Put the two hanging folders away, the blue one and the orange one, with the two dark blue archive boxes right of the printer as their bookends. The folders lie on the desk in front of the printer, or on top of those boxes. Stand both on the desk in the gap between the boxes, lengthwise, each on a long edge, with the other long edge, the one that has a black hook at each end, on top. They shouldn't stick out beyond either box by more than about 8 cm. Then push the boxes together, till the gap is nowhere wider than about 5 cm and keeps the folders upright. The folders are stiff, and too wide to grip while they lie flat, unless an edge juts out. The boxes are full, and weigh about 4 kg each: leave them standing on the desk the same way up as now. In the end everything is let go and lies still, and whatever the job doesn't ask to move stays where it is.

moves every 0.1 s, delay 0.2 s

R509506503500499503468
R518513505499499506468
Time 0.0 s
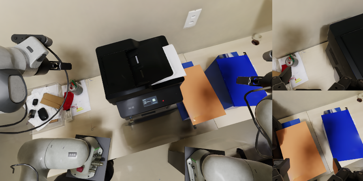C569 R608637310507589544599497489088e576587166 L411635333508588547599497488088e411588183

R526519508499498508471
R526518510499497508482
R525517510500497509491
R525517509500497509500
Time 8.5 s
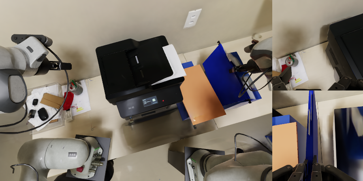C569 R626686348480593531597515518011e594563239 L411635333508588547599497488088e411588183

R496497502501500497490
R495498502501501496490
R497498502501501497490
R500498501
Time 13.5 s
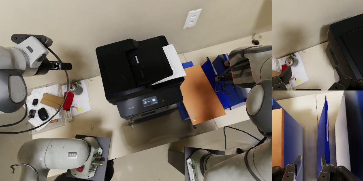C569 R622709349482592533597512520044e585570260 L411635333508588547599497488088e411588183

R484480479493495489500
R489492483494497492500
R489493485495497492500
R493496489496497493500
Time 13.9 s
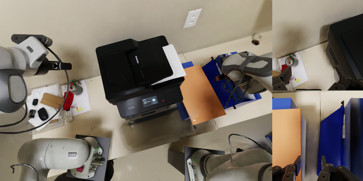C569 R615699343491596526597502526044e591564242 L411635333508588547599497488088e411588183

R486493483495495490500
R484491479494494487500
R479488474493494485500
R478488474495494486500
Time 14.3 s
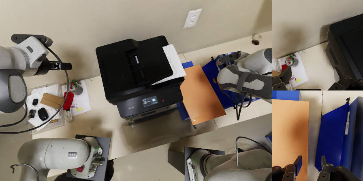C569 R609695335506598518593488535044e593562231 L411635333508588547599497488088e411588183

R480490475496495486500
R479491475498495485500
R478492475499495485500
R478492476500496486500
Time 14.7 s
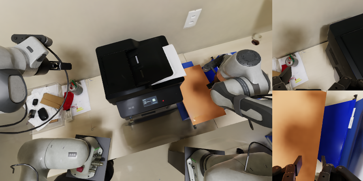C569 R599690325524596515585472545044e593562218 L411635333508588547599497488088e411588183

R478492476501496487500
R478492477502496486500
R477492476503496486500
R476493477503496486500
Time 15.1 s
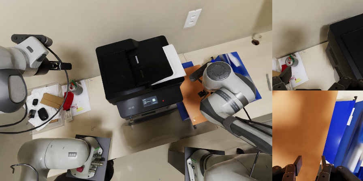C569 R590687316541589519574455549044e591563209 L411635333508588547599497488088e411588183

R477493477503496487500
R477494477504496487500
R476494477505496487500
R475496476507495487500
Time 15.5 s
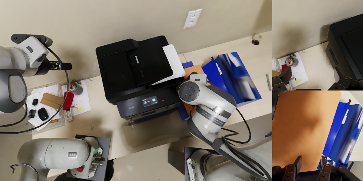C569 R580683306556578527560439551044e590565202 L411635333508588547599497488088e411588183

R474498477507495487500
R474504478509494488500
R474508480511493488500
R477515484513491490500
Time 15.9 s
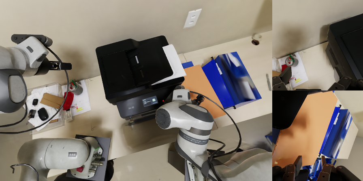C569 R570683298565565539546425548044e587565202 L411635333508588547599497488088e411588183

R480519487514491491500
R485525493515490495500
R487529497516490497500
R492533503515489499500
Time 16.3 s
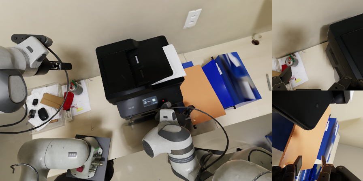C569 R562691292564544562528410534044e575563216 L411635333508588547599497488088e411588183

R494535505515490500500
R494536507515490501500
R494535508515489500500
R499531514513490500500
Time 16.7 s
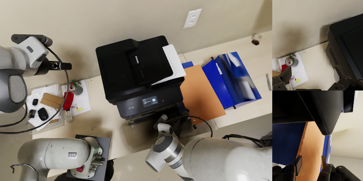C569 R560703294555530578524405520044e559568239 L411635333508588547599497488088e411588183

R504526521512492501500
R503514516506496501500
R505507514e495507506
R506501516e503497499
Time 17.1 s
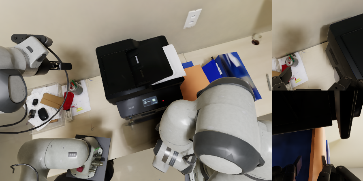C569 R561713300546518587523403507044e546582263 L411635333508588547599497488088e411588183

R509502519501499500500
R507505512
R504504509
R503502508
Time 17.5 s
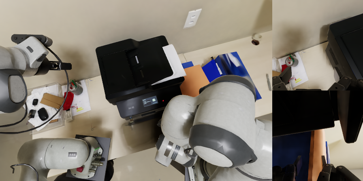C569 R564713307546517587523403506044e546583266 L411635333508588547599497488088e411588183

R505501509
R504502507
R503502506
R503502506
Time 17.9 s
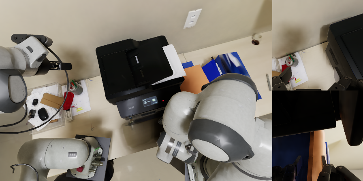C569 R565713309546516587523403506044e547584267 L411635333508588547599497488088e411588183

R504502507
R503502506
R501502502
hold
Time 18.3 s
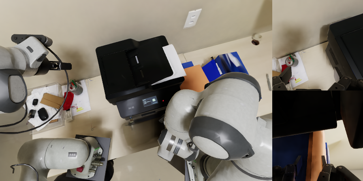C569 R567714312546516587523403506044e548584268 L411635333508588547599497488088e411588183

hold
hold
R500500500499499500460
R501500500499499500460
R502498501500500500460
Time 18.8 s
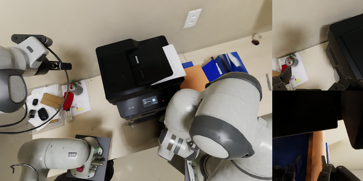C569 R566714312545517587523403507041e549583268 L411635333508588547599497488088e411588183

R502498501500500500470
R504490502501500499479
R507482502501500498481
R508476498500501496482
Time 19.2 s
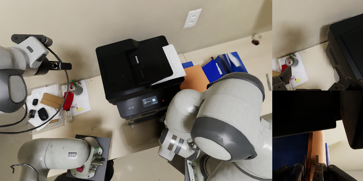C569 R567712312545516588522403506018e550581265 L411635333508588547599497488088e411588183

R507478494498503496485
R506482482496506494486
R506483474496509491486
R504487467495511491487
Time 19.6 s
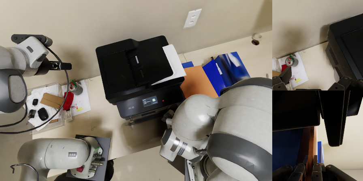C569 R571703308552515584514401509013e554574257 L411635333508588547599497488088e411588183

R502488467494511491490
R503485470493512492490
R504482471493512493490
R505473479493513498490
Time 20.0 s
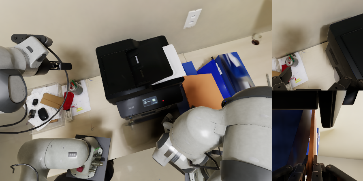C569 R573698295567516572505402517013e557569245 L411635333508588547599497488088e411588183

R505465485492515502490
R506457500492514507490
R506457509493512510490
R507462518494511513490
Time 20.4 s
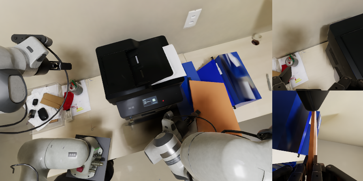C569 R574686290578525557512404525013e568564226 L411635333508588547599497488088e411588183

R508465521495510514490
R509472523496508515490
R512478522497507516490
R516487522498505517490
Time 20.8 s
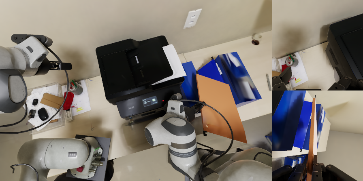C569 R578670300577548542539412528013e587566199 L411635333508588547599497488088e411588183

R517491523499504517490
R519496522500503517490
R521499522501503517490
R522503521501502517490
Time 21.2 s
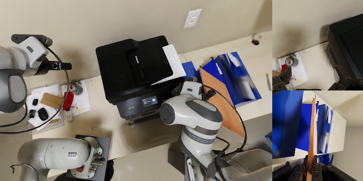C569 R584668309564567537563426525013e593569191 L411635333508588547599497488088e411588183

R522504521501502517490
R523507521502502518490
R524508521502501518490
R524511520503500518490
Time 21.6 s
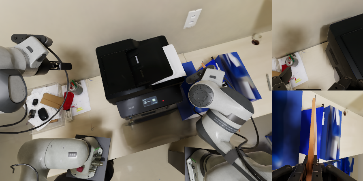C569 R592670316548580536579443521013e596570189 L411635333508588547599497488088e411588183

R524512520503500517490
R524514521502501517490
R525513521502501518490
R524512522502500518490
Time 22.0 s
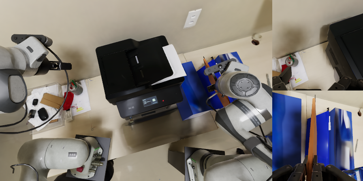C569 R602675324526588539592465518013e600570193 L411635333508588547599497488088e411588183

R522512520503500518490
R512507513501500511490
R510506512501500509490
R510506512501501510490
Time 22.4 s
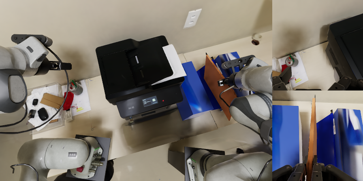C569 R610679332505591542598487517013e608568201 L411635333508588547599497488088e411588183

R517508513502500511490
R510505509501500507490
R505503507501500505490
R506502507501500505490
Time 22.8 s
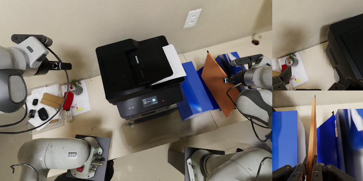C569 R615682335494590543599499516013e614569205 L411635333508588547599497488088e411588183

R508503507501500505490
R506502506501500505490
R505502506501501504490
R506501506501500504490
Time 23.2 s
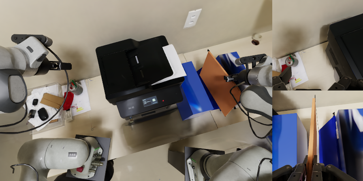C569 R617683337489589544599505515013e619571207 L411635333508588547599497488088e411588183

R505502506501500504490e515508502
R503501504500500503490
R502500502
R501499501
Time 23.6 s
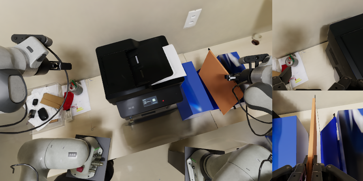C569 R619684339484588545598510515013e623573208 L411635333508588547599497488088e411588183

hold
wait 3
R501512501502500501490
R501524502504500501490
R500534503505500501490
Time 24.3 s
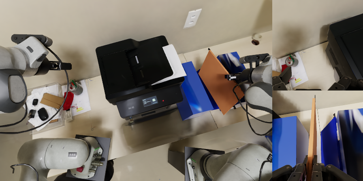C569 R619685339484588545598510515013e624574210 L411635333508588547599497488088e411588183

R499535504505500501490
R500535504506500502490
R500536503506499502490
R500537502506499502490
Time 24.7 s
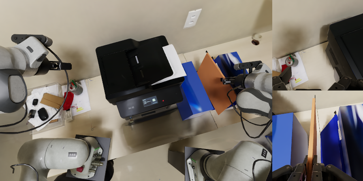C569 R619699340482584551598511516013e629575221 L411635333508588547599497488088e411588183

R499536504506500502490
R501536505506500501490
R501534503505500501490
R501522503503500501490
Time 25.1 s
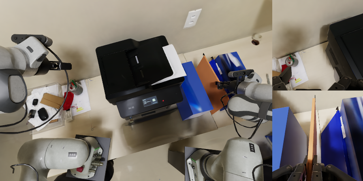C569 R618714341480579558598512518013e638583232 L411635333508588547599497488088e411588183

R502516500503500500490
R503515499503500500490
R500513499503500501490
R499512499503500501490
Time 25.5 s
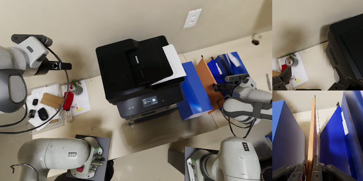C569 R619723341479576561598513518013e645591239 L411635333508588547599497488088e411588183

R502509498503500500490
R500510497503500500490
R499507499
R501506499502500500490
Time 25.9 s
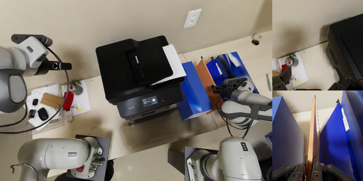C569 R619726341478574564597513519013e649596240 L411635333508588547599497488088e411588183

R500505499
R500508498503500500490
R500508498503500500490e511517495
R500507499
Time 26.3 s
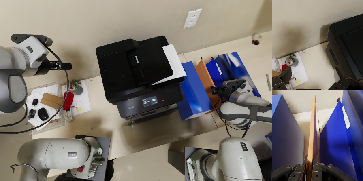C569 R619729340478572566597512519013e652601239 L411635333508588547599497488088e411588183

R500503499
hold
hold
hold
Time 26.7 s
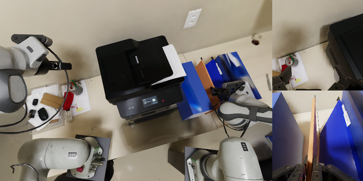C569 R619730340478571567597512519013e654604239 L411635333508588547599497488088e411588183

hold
R500499499500500500519
R500498499501500500519
R500486499501500500518
R499476498500500500509
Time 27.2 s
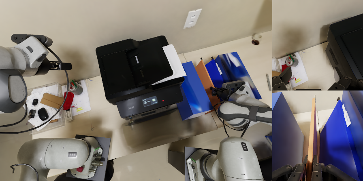C569 R619730340478571567597512519022e653602238 L411635333508588547599497488088e411588183

R499460497
R499452497
R504452498497502503500
R509457499495504504500
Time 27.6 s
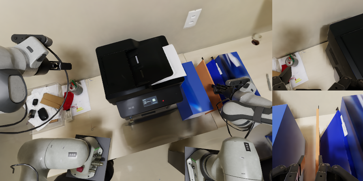C569 R619712341479571567598512518032e646592228 L411635333508588547599497488088e411588183

R518471505491506507500
R523485507488509509500
R528494511488510510500
R526496511488510510500
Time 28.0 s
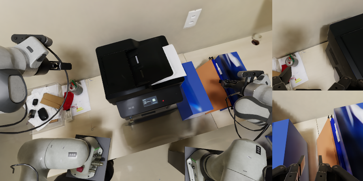C569 R627702342478577559597524504032e640584218 L411635333508588547599497488088e411588183

R525498510488510510500e497497509
R526498511488510509500e497496514
R526499511487510509500
R527501509487511509500
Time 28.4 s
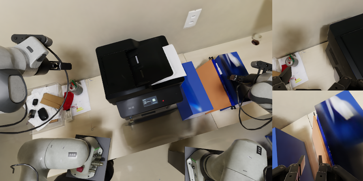C569 R636701346475583550592536486032e639583220 L411635333508588547599497488088e411588183

R529501509488511510500
R527502509488510510500
R527503510487510510500
R528504511487510509500
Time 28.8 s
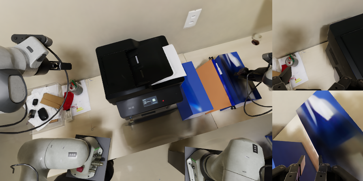C569 R648701350470588537581544461032e640584229 L411635333508588547599497488088e411588183

R527506510488510509500
R527506510488510510500
R528507509487510510500
R529507510487510510500
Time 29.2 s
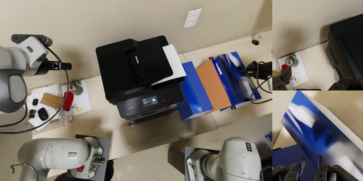C569 R657702353464589528569545444032e643588237 L411635333508588547599497488088e411588183

R528508510487511510500
R527509509488511510500
R528510508488510510500
R527509509488510510500
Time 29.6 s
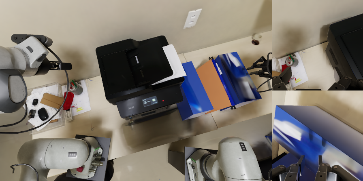C569 R668704357455587518551542425032e648599247 L411635333508588547599497488088e411588183

R517506506492505506500
R515506505493504505500
R515505503492506505500
R519507504492506506500
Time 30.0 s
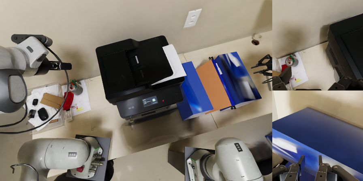C569 R675706360448584512539536415032e652611256 L411635333508588547599497488088e411588183

R512507503495504504500
R509505503496503502500
R508503501496503502500
R509505501496502503500
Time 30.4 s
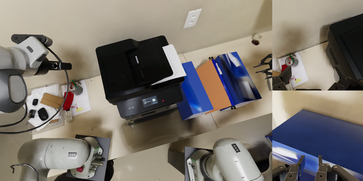C569 R681707361443582509530530409032e652621263 L411635333508588547599497488088e411588183

R508507502497502503500
R508505502497503503500
R508504501496503503500
R507504500497502502500
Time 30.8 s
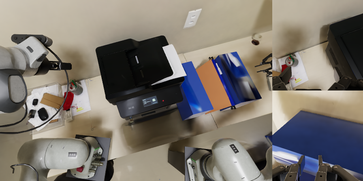C569 R684708362440579508525528407032e651628267 L411635333508588547599497488088e411588183

R504505501
R502503499
R502502497
R501503497
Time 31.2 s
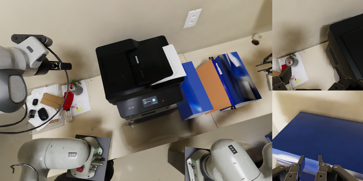C569 R685709363439579507523527406032e650632270 L411635333508588547599497488088e411588183

R501504497
R501503498
hold
hold
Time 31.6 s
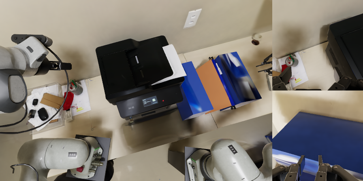C569 R685709363439579507523526406032e650632270 L411635333508588547599497488088e411588183

hold
R500512500500500500540
R499524500501500500540
R498535501502500500540
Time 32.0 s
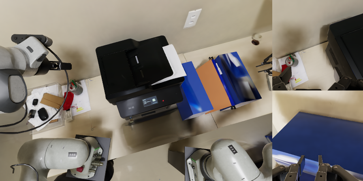C569 R685712362439579507523526406040e651634270 L411635333508588547599497488088e411588183

R498535500503501499535
R499532499503501499526
R499532498503500500517
R498534499502500500507
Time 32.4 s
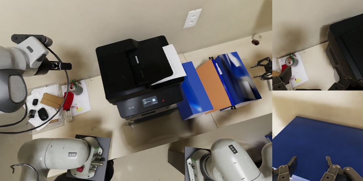C569 R684727362440579511523530407077e652638269 L411635333508588547599497488088e411588183

R499535501502500499500
R499534501502500499500
R499532500502501500500
R499534500503501500500
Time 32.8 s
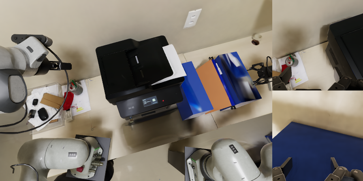C569 R684741362440579513523533408080e652645268 L411635333508588547599497488088e411588183

R499534500
R497533500502500499500
R497533500502500499500
R490530499502500499500
